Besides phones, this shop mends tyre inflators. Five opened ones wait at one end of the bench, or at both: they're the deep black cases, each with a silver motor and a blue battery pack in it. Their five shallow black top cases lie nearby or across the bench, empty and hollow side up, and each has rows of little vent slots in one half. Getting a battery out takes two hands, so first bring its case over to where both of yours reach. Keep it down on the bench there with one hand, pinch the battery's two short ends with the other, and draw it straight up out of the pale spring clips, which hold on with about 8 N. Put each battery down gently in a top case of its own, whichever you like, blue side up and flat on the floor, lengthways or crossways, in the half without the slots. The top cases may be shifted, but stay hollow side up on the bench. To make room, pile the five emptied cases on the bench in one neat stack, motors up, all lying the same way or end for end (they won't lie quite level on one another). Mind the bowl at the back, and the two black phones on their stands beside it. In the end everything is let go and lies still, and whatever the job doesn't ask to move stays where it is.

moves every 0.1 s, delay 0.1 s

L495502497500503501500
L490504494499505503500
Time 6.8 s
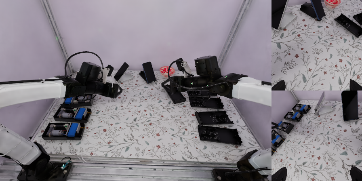C542 R536605382438552559578535552095 L470617387549561563585483450095

L480508487498511505500
L471507481498516507500
L465505475499520508500
L465504471499524509500
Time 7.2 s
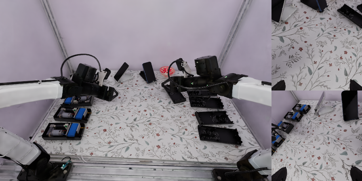C542 R536605382438552559578535552095 L461621384549566557582486445095

L478504474499522507500
L478508472498523508500
L476512469498524508500
L478510472498521507500
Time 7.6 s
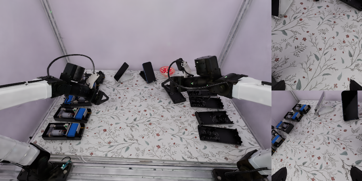C542 R536605382438552559578535552095 L452624379552572547573492432095

L474508471499521507500
L475508469499524507500
L479507472499521506500
L475509470499522507500
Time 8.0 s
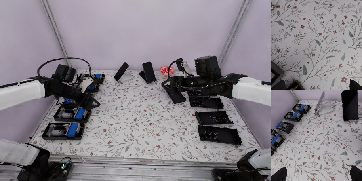C542 R536605382438552559578535552095 L443626375552576539564496423095

L474510467499524507500
L478508470499521506500
L474509469500522506500
L475509466500524506500
